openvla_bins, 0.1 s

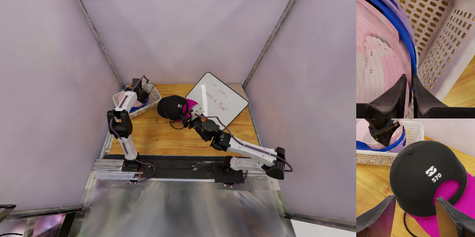R 39 -24 742, -59 -69 43, 81 -54 25, 43. L -262 -138 1046, 16 -3 99, 83 54 -12, 4. Camera 953, -2 -51 -86

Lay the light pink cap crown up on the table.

128 128 128 128 128 128 125 128 128 128 128 128 128 0
